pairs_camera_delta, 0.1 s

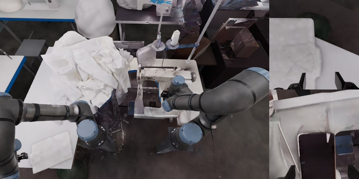R 292 85 1165, -1 47 88, -99 -14 6, 88. L -820 512 989, 0 48 88, -92 34 -18, 52. Camera 1166, 0 -48 -88

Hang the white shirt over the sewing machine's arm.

R: position x=+1 y=+2 z=+1 rotation rx=-0.1 ry=+0.0 rz=-0.1 | L: position x=+0 y=+0 z=+0 rotation rx=+0.0 ry=+0.0 rz=+0.0 grip=+1
